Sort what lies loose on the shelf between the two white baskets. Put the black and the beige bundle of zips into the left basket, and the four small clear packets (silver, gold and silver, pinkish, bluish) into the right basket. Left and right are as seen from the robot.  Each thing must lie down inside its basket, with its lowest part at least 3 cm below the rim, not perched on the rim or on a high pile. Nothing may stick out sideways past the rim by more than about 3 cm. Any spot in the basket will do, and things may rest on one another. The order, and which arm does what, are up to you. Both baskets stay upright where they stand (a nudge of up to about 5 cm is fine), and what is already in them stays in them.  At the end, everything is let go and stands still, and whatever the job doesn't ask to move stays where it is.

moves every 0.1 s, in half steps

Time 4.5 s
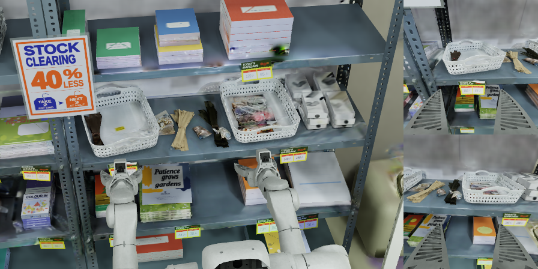C538 R545852656489544589599497514119e555830498 L430849641488542590599501513119e439829484 E500524

R492492485 L517494492500502500500 B500500498
R484486472500498500500 L532492484498504500500
R469478447500494502500 L563486468498508500500
R463474432498492502500 L584480459496512497500
R456472425498492502500 L599478451496514497500
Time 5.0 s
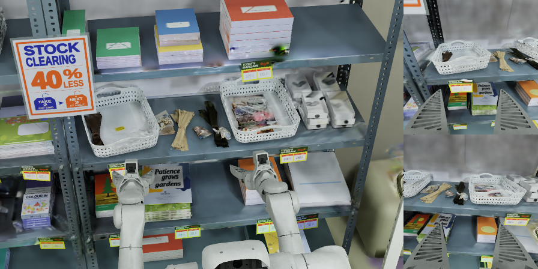C538 R539846646486544589598498517119e554833492 L443844635494543590600501506119e442831482 E500524

R454472425498492502500 L608476448496514497500
R456472425500492502500 L610476444496514497500
R458470426500494502500 L607474444496514499500
R460472426498494502500 L598476449496514499500
R460470426498494502500 L591476452496512499500
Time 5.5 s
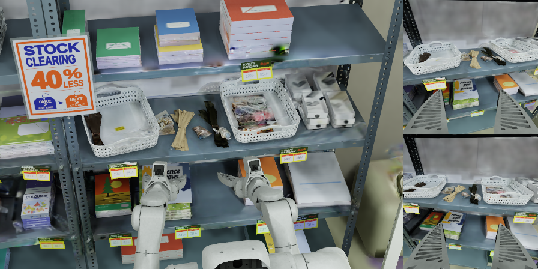C538 R528837628479544587597500524119e552835484 L471838623507546588600499493119e448833480 E500524

R470476441498494500500 L565482464496508499500
R478484455 L546488474
R491494477 L520494487
R499500490 L507498495
R503502496 L496502497
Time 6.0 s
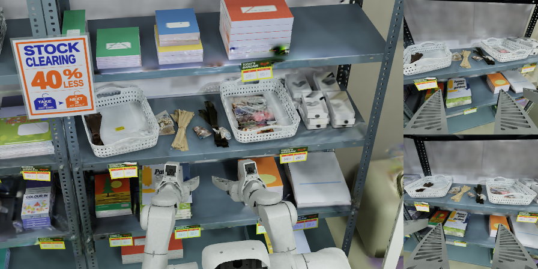C538 R524834621477544587597500526119e551836481 L479835619510547588599499490119e452833480 E500524

R502502498 L496502497
L496502497
L496502497
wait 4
B505499500
B510499500
B515498499
B519498499
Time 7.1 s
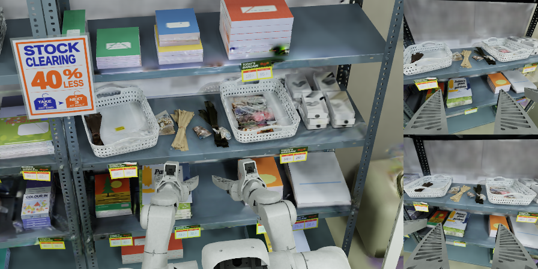C538 R524834622477545587597500526119e551836482 L479836620509547588600499490119e451833481 E500524

B521497500
B521497500
B522496500
B522496500
B522496500
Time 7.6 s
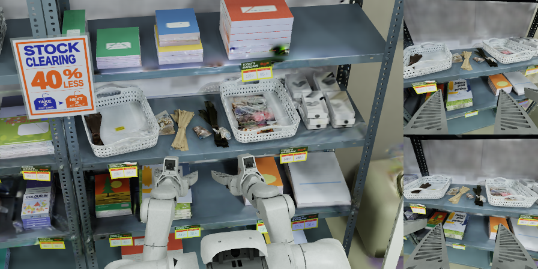C538 R523834628477545587597500526119e550836488 L478836626509547588600499490119e451833487 E500524

B522496500
B522496500
B521496500
B521496500
B521496500
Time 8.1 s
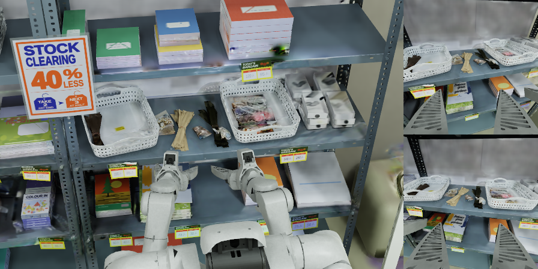C538 R523834634477545587597500526119e550836494 L478836632509547588600499490119e451833493 E500524

B521496500
B522496500
B522496500
B522496500
B522496499
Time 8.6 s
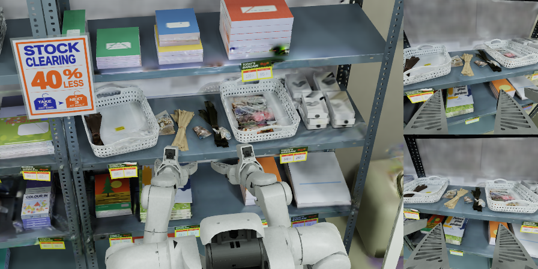C538 R523834641477545587597500526119e550836500 L478836638509547588600499490119e451833500 E500524

B522496499
B522496500
B521496500
B521496500
B521496500
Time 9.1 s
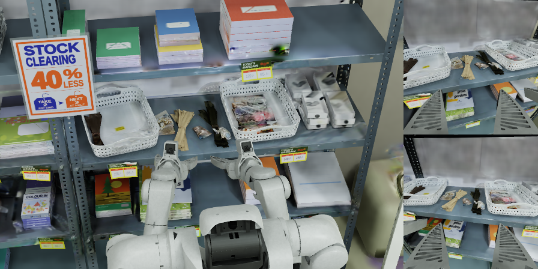C538 R523834647477545587597500526119e550836507 L478836644509547588600499490119e450833506 E500524

B521496500
B522496500
B522496500
B522496500
B522496500
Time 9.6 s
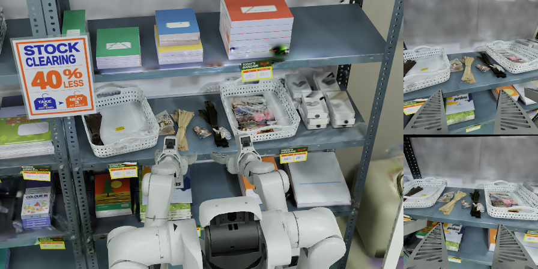C538 R523834653477545587597500526119e550836513 L478836650509547588600499490119e450833512 E500524

B522496500
B522496500
B522496500
B521496500
B521496500
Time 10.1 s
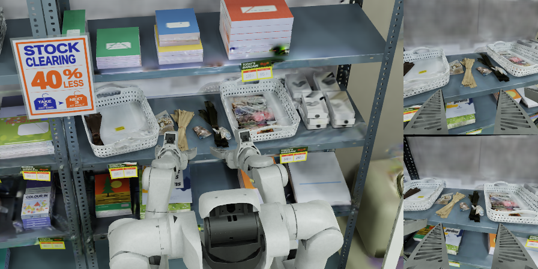C538 R523834659477545587597500526119e549836519 L478836657509547588600499490119e450833518 E500524

B521496500
B521496500
B522496499
B522496500
B522496500
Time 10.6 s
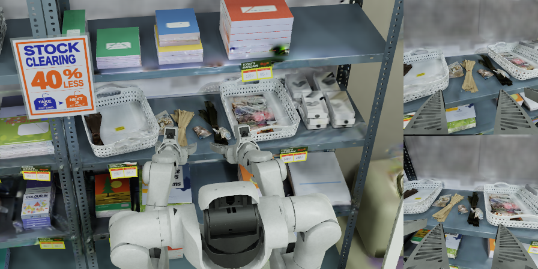C538 R522834665477545587597500526119e549836525 L477836663509547588600499490119e450833524 E500524

B522496500
B522496500
B522496500
B521496500
B521496500
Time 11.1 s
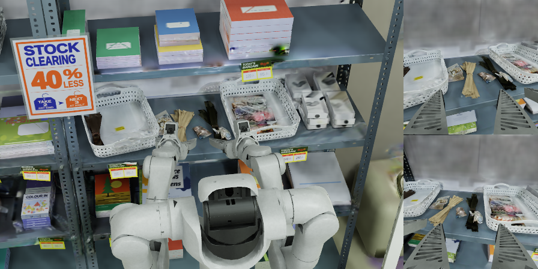C538 R522834671477545587597500526119e549836531 L477836669509547588600499490119e450833530 E500524

B521496500
B521496500
B522496500
B522496500
B522496500
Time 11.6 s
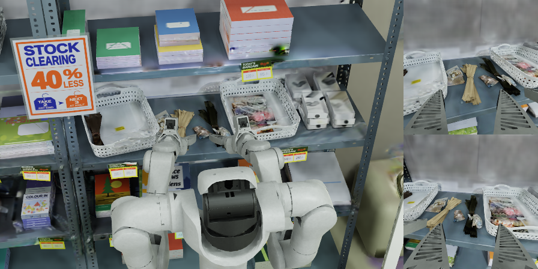C538 R522834677477545587597500526119e549836537 L477836675509547588600499490119e450833536 E500524

B522496500
B522496500
B522496500
B522496500
B521496500
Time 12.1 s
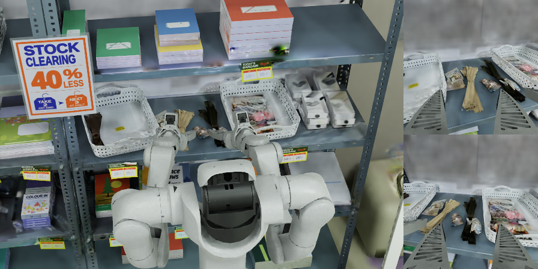C538 R522834683477545587597500526119e549836543 L477836681509547588600499490119e449833542 E500524

B521496500
B521496500
B521496500
B522496500
B522496500
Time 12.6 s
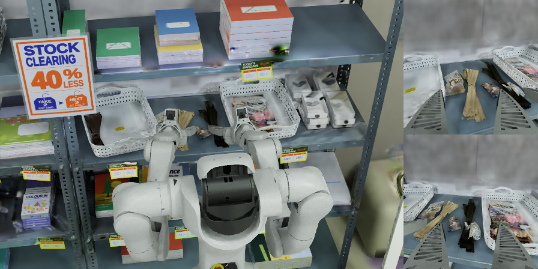C538 R522834689477545587597500526119e549836549 L477836687509547588600499490119e449833548 E500524

B522496500
B522496500
B517496500
B512497500
B507497500
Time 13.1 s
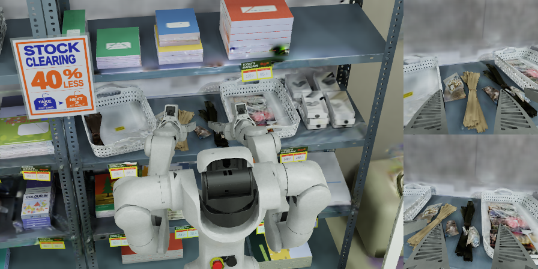C538 R522834695477545587597500526119e549836554 L477836692509547588600499490119e449833554 E500524

hold
hold
hold
hold
L504514517494500499474
L508528531488498500474
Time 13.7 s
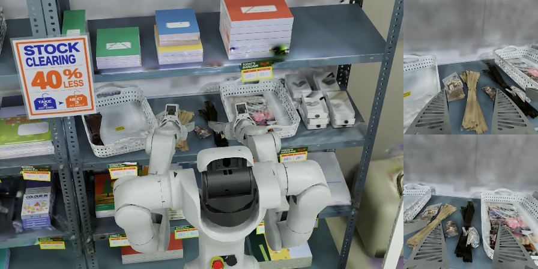C538 R522834695477545587597500526119e549836555 L478838694509550586600499490097e450832556 E500524

L513548556482496502460
L514562575480494501464
L512552564486496500472
L511532550496498499494
L504514527
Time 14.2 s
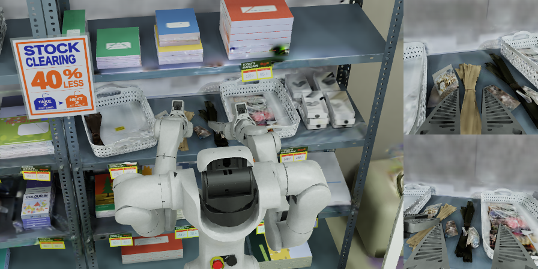C538 R522834695477545587597500526119e549836555 L481851707507560580600498493048e454825568 E500524

L499504510
L496496503
L496496503
L496498503
L496498503
L498498502
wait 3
L499510508
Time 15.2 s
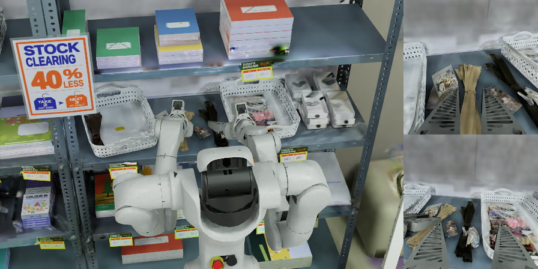C538 R522834695477545587597500526119e549836555 L481851708506559580600498493048e455825569 E500524

L498520518500502500500
L500524516
L504520513
L509514507
L508510503
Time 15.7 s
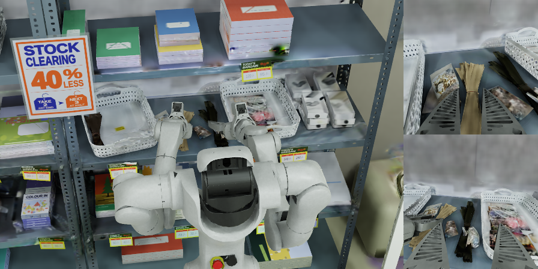C538 R522834695477545587597500526119e549836555 L479856712506559580600499493048e453824570 E500524

L508504501500502498462e485496504
L506502499498502498462e485496504
L500500500500500502478
L504502497500500500478
L506504497500502500478
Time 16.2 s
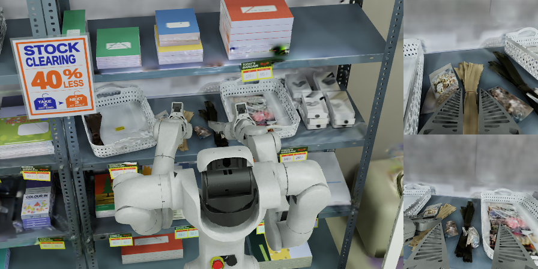C538 R522834695477545587597500526119e549836555 L480856712506559580600499493033e452824570 E500524

L502488498
L502472498
L498446498
L496428499
L498428502
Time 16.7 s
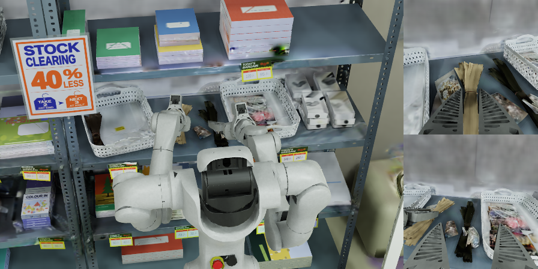C538 R522834695477545587597500526119e549836555 L478846712506560580600499493033e451821573 E500524

L500438502
L502464500
L504486499e487492506
L506498497e488496502
L494500497
